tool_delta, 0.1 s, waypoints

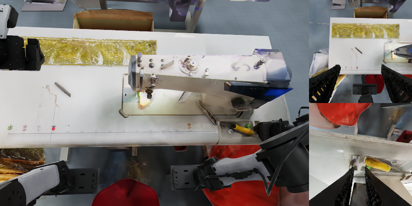R 470 702 184, -6 94 34, -99 -1 -15, 28. L -285 421 270, -1 89 46, 100 -1 3, 94. Camera 723, 8 93 37, 100 -9 0

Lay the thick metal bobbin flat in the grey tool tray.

R492491484505499498500 L500500500
